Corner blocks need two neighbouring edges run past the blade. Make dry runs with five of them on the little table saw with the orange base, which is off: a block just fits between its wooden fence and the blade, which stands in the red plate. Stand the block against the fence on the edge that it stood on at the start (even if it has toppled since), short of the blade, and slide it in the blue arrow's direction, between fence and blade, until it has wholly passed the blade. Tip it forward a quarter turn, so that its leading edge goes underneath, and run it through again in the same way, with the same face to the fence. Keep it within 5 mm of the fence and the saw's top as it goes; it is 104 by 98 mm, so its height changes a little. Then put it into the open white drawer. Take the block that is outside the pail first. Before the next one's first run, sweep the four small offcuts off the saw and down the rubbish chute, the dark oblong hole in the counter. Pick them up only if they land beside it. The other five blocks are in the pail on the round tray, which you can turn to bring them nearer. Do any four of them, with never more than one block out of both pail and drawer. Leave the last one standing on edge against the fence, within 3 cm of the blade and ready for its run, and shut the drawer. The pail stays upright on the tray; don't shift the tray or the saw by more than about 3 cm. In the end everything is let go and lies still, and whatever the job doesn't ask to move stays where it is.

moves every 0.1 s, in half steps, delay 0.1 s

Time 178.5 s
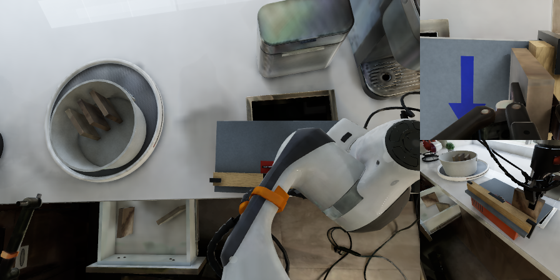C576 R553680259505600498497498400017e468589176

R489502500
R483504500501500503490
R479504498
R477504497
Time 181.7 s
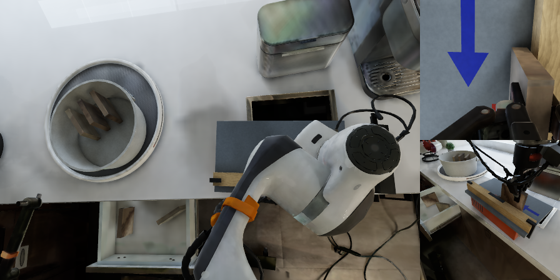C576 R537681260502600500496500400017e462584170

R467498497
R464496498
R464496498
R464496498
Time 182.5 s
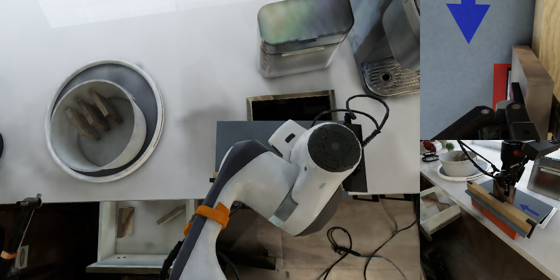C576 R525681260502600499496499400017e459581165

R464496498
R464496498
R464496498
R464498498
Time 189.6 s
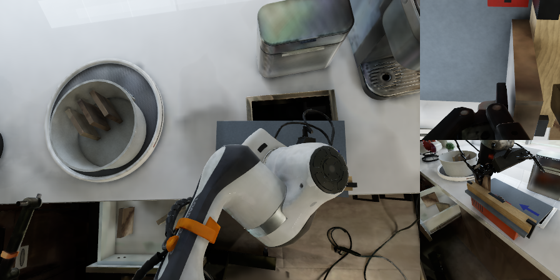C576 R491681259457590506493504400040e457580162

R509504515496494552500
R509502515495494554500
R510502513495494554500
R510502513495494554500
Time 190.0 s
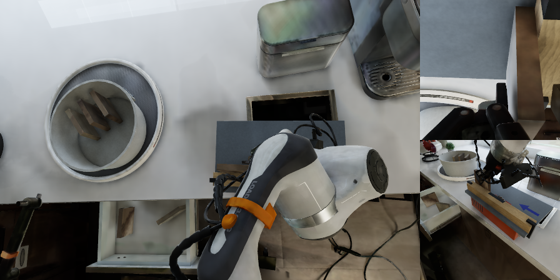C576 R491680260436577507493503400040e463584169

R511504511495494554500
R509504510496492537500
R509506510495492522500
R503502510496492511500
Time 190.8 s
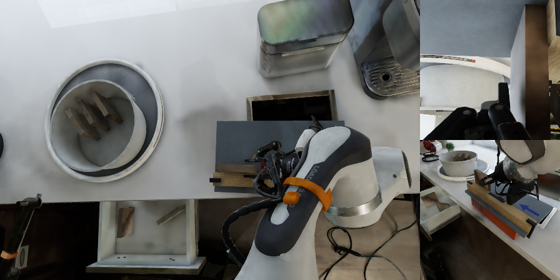C576 R492680261419558506494502400033e473593179

R502504501493498501472
R503506499494500500481
R503506499496500499483
R501506498496500499483
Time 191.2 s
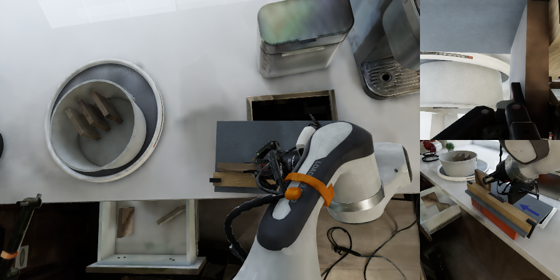C576 R492680262418556504496501400017e473594181

R501506496497500497483
R501506496
R501506496
R501506496
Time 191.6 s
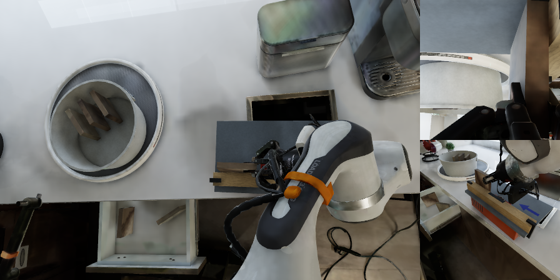C576 R492680262418557503496500400017e474594181

R501506496
R501506496
R501506496
R501506496
R501506496
R501506496
R501506496
R501506496
R501506496
R501506496
R501506496
R501506496
R501506496
R501506496
R504488500503500493490
R506472502503498486490
R510444506507498473490
R513416512509498463490
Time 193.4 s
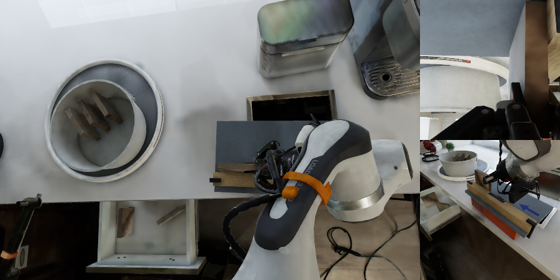C576 R494680261420560502497500400017e473593180

R515402517509498456490
R517398517509498452490
R526412517507500451490
R533426515504500452490
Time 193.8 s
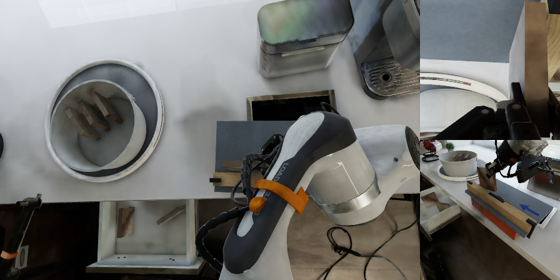C576 R499669263440580501500501400017e467587174

R543442515504502452490
R550452514503502454490
R558458512503502454490
R561462509503500454490
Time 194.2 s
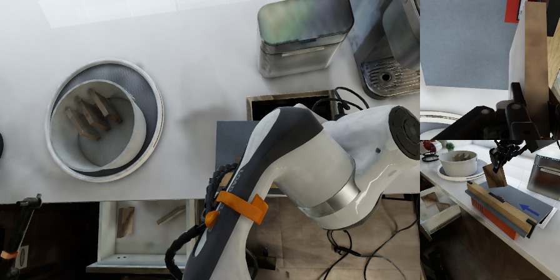C576 R508664264461592501500501400017e463584170

R566466507502500453490
R567470505502500453490
R565478505503502454490
R564486502503502454490
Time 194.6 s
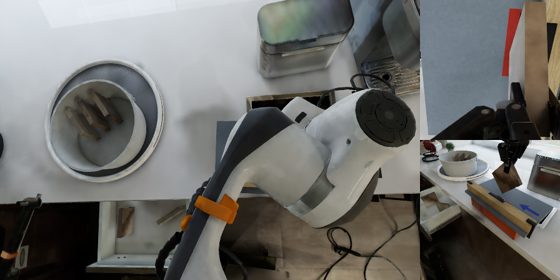C576 R523661266491600499501499400017e460583168

R561494499503500454490
R555502496503500454490
R550508494503500456490
R543514494503500456490
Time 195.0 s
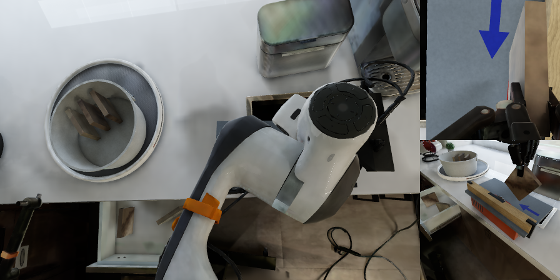C576 R534662267515599498501498400017e459583168

R535520493503500456490
R529524492505500457490
R520532493505500457490
R515538491504500458490
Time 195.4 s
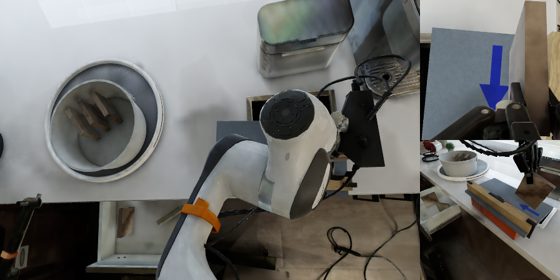C576 R543666268541591497501496400017e458582168

R503544482504500469490
R494546476505500483490
R493538475505502493490
R493524469
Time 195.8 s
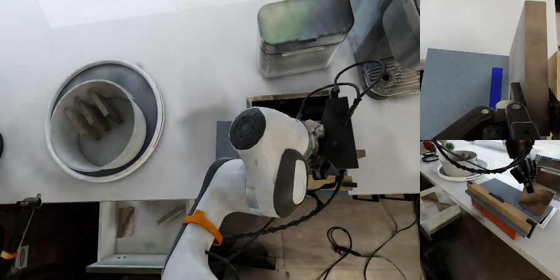C576 R545674267557582498502496400017e457582168

R491512468
R489506468
R486502466506502502490
R484496470506502502490
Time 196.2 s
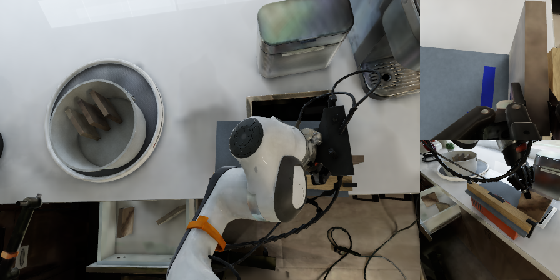C576 R546677265558581497502496400017e457582168

R482496471505502504490
R480494470505502504490
R480496468505502504490
R482496471505502504490
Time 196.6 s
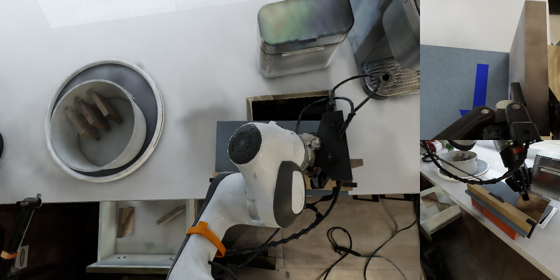C576 R546678263558581498502496400017e457581166

R483496474505502504490
R485496479505502504490
R486496481505502504490
R486496481505502504490
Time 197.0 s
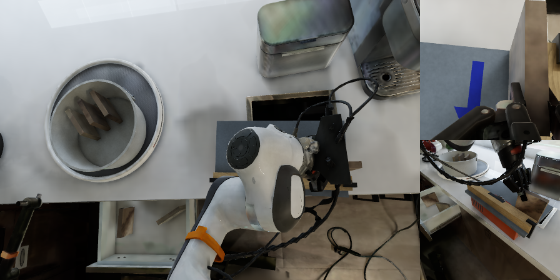C576 R545678261558581498502496400017e457581165

R488496482505504504490
R487496484
R489496489
R493496497
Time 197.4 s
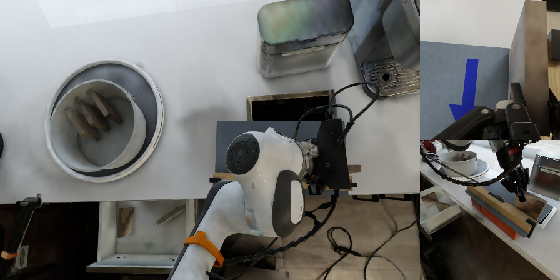C576 R544678259558582498501497400017e456580163

R495498502
R499500504
R500502504
R503502503
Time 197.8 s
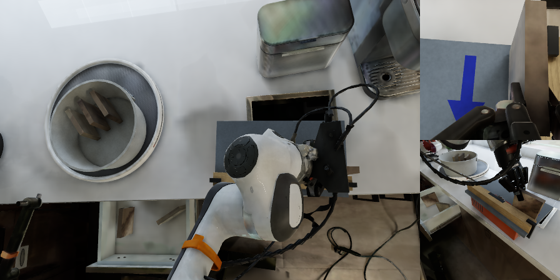C576 R543677259557582499501498400017e456580162

R503502503
R503500503
R503500503
R503500503
R503500503
R503500503
R497502503
R490502503
R487502501
R481504499499500497490
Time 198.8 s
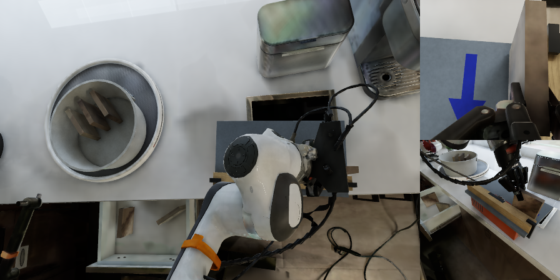C576 R542677259557582499501499400017e456580162

R480504496
R481504494
R487502490
R491500490
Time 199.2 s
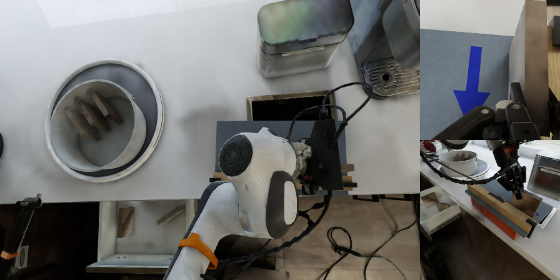C576 R540678260557582500502499400017e455580162

R492500488
R492500488
R492500488
R494498489
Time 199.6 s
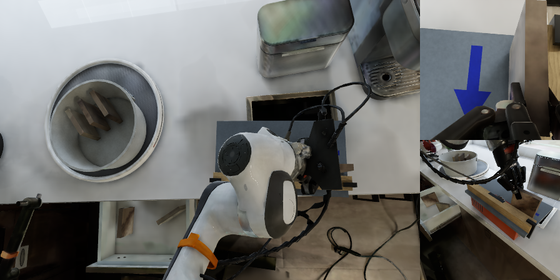C576 R540678260557582500501499400017e455580162

R494498487
R496498488
R499496491
R501496496
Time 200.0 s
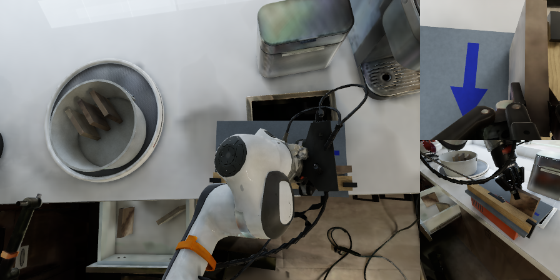C576 R539678259558582499501498400017e455579161

R503496499
R504498501
R504498501
R504498501
R504498501
R504498501
R504498501
R504498501
R504498501
R504498501
R497498501
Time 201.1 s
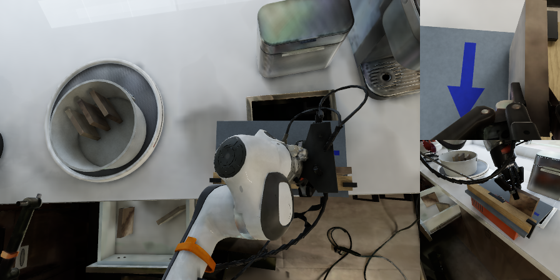C576 R539678259558582499500498400017e455579160

R490498503
R484500502
R480500503
R482502501
R486504498
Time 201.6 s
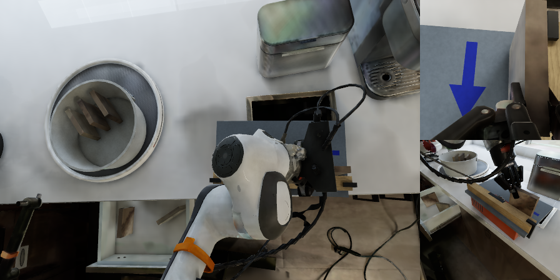C576 R538677259558581499501498400017e455579160

R490504498
R490504498
R490504498
R490504498
R490504498
R492504499
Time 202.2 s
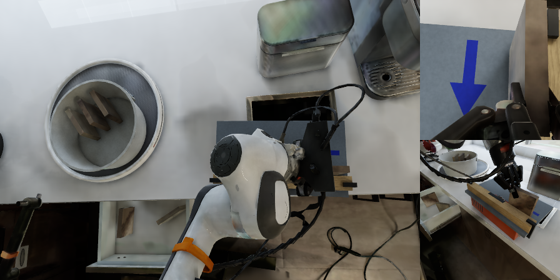C576 R537678259558581499501498400017e455579160

R494502500
R496500499
hold
hold
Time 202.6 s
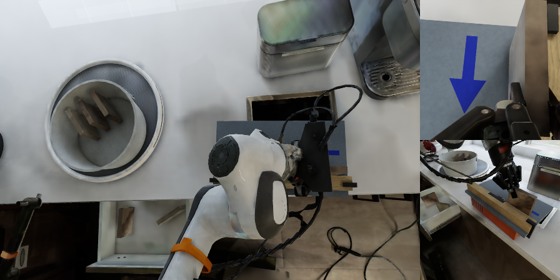C576 R536678259558582499501498400017e454579160

R496500500
R493500501
R487502501
R485502500500502500490
R480500501
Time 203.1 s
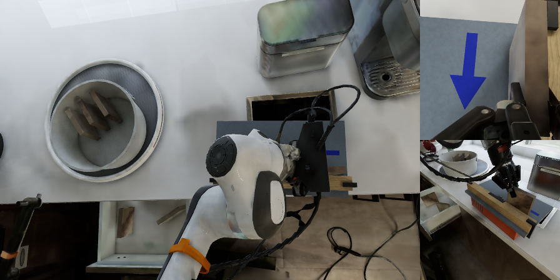C576 R535678259558582499500498400017e454579159

R478500502
R473498502
R470500501
R467500502
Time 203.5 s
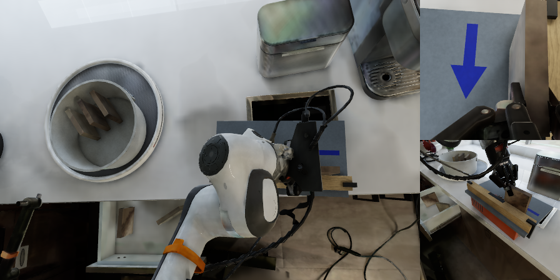C576 R531678259558582498500498400017e453578159

R467500502
R467498502
R467498502
R465498501
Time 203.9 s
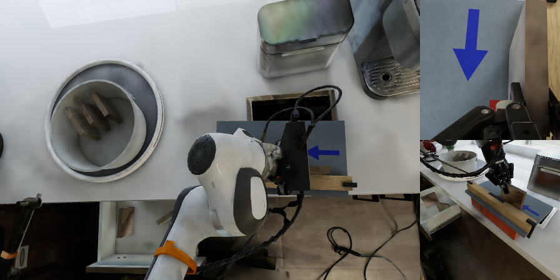C576 R526678260558582498500498400017e452578158

R463498500
R461500501
R461500501
R458500502501502498490
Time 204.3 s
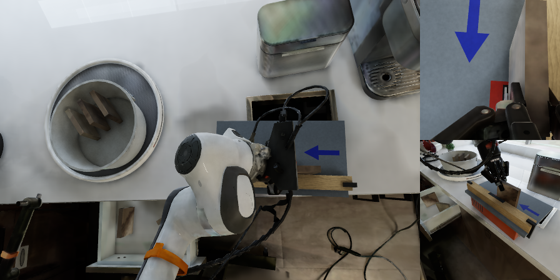C576 R521678260557582498499498400017e451578156

R458500502
R458498502
R460498503
R461498501
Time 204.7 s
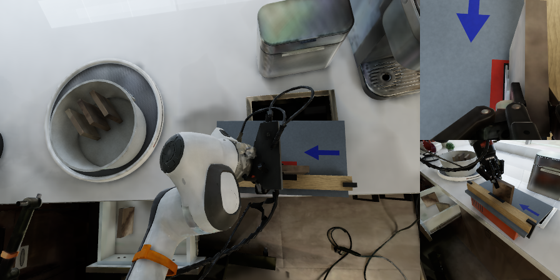C576 R513678260558581498499498400017e450577155

R461500501
R458500502
R458500502
R456500502
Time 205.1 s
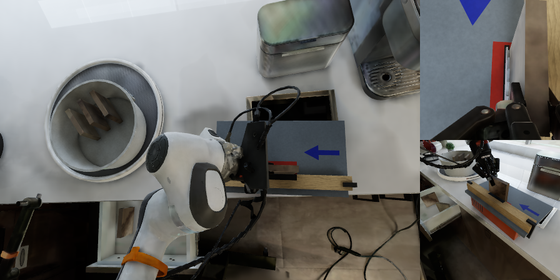C576 R508678260558581498499498400017e449577154

R456500502
R456502502
R456502502
R454502501
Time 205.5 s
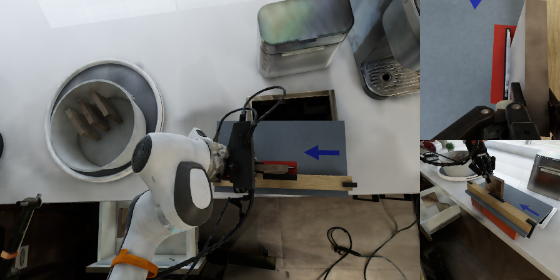C576 R501678261559581498499498400017e448577154

R454504503
R452504502
R452504502
R452504502
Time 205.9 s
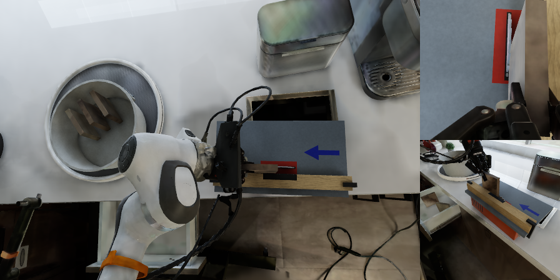C576 R495678261560580498499499400017e447577153

R452504502
R452504500
R456504502
R463504500
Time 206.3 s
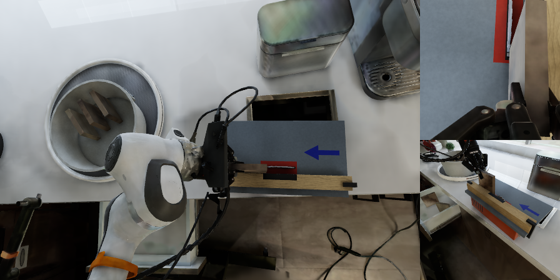C576 R488678262560580498499499400017e446577153

R470504501
R474504500
R474504500
R476498501
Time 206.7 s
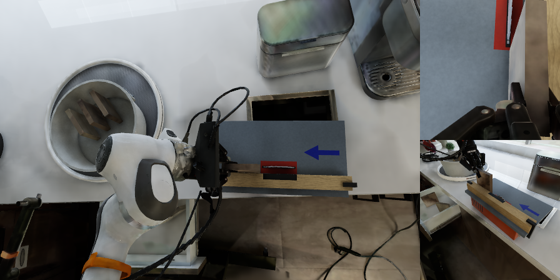C576 R485678262560580499499499400017e445577153

R478492500
R485494500
R488496502
R492500503
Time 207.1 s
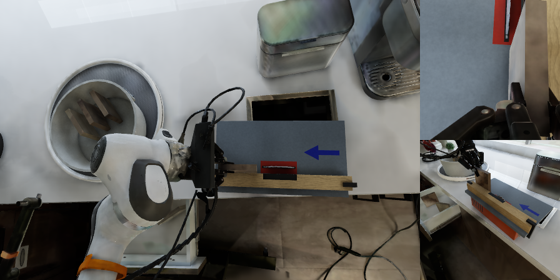C576 R483676261560580499499499400017e445576152

R492502503
R492504503
R494502504
R496500505
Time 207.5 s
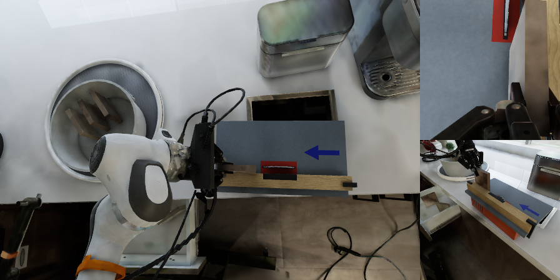C576 R482677261559581498498499400017e445576152

R498500506
R500500504
R502500505
R504500506
